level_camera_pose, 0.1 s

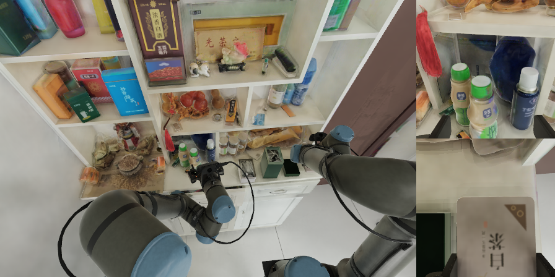R 517 922 578, 0 98 17, 100 0 2, 78. L -46 781 501, -26 41 88, 96 0 28, 87. Camera 972, -2 77 64, 100 2 0
R629730394500598517600500502078 L488695375474541588596500528087

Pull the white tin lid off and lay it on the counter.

R629730394500598518600500502038 L485693375473541587596500529088
